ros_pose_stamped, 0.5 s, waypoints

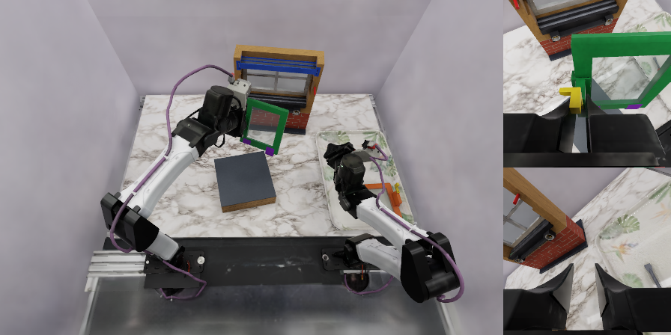R 348 -263 175, 96 -21 -17, -27 -78 -56, 30. L 366 63 297, 73 -45 -52, -48 -87 8, 12. Camera -167 47 949, 50 -1 -87, -2 -100 0
right_pose: {position: {x: 0.3477, y: -0.2627, z: 0.1753}, orientation: {x: -0.701, y: 0.307, z: -0.632, w: 0.124}}
right_gripper: {position: 0.0301}
left_pose: {position: {x: 0.3659, y: 0.0634, z: 0.2967}, orientation: {x: 0.849, y: -0.199, z: 0.464, w: 0.157}}
left_gripper: {position: 0.0119}

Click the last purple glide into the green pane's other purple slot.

right_pose: {position: {x: 0.3635, y: -0.3354, z: 0.1159}, orientation: {x: -0.710, y: 0.435, z: -0.549, w: -0.075}}
right_gripper: {position: 0.0304}
left_gripper: {position: 0.0000}
